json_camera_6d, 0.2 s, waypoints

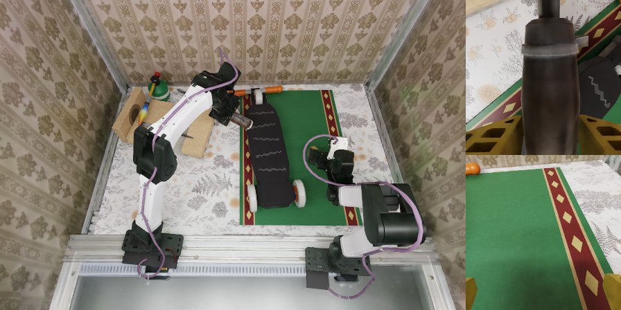R 354 -17 980, 12 -57 81, 99 10 -8, 93. L -11 -145 956, 21 17 96, 51 -86 5, 37. Camera 938, -3 -49 -87
{"right": {"position": [0.354, -0.017, 0.980], "rotation": [0.034, -0.815, -0.578, 0.992, 0.096, -0.077], "gripper": 0.093}, "left": {"position": [-0.011, -0.145, 0.956], "rotation": [-0.837, -0.477, 0.270, 0.506, -0.862, 0.046], "gripper": 0.037}}

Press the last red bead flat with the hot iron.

{"right": {"position": [0.355, -0.017, 0.980], "rotation": [0.034, -0.815, -0.578, 0.992, 0.096, -0.077], "gripper": 0.093}, "left": {"position": [-0.063, -0.180, 1.009], "rotation": [-0.966, -0.243, 0.084, 0.248, -0.968, 0.049], "gripper": 0.000}}
